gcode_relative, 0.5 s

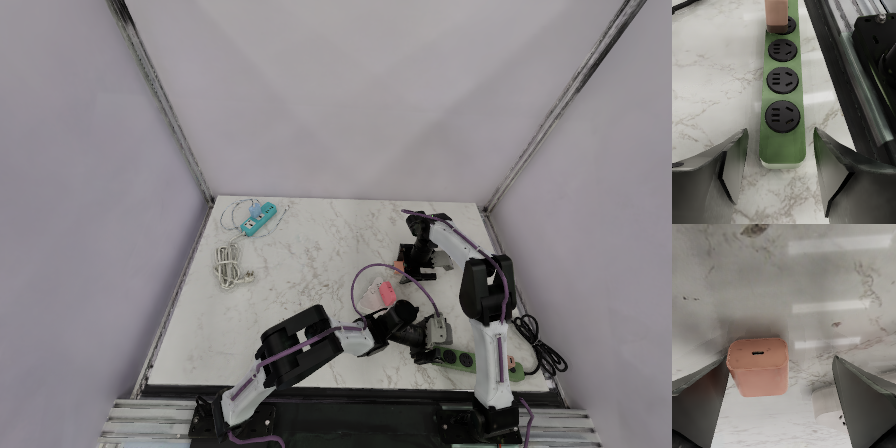R 437 -174 20, -6 -1 -100, -100 2 6, 85. L 170 -231 72, -16 -95 -26, -99 17 1, 54. Camera -41 72 876, 62 -1 -79, 2 -100 3

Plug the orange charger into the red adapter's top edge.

T1 G91 G1 X2.3 Y-8.5 Z24.3 A-7.2 B-2.3 C24.2 S85.2
T2 G91 G1 X0.0 Y0.0 Z0.0 A0.0 B0.0 C0.0 S53.0
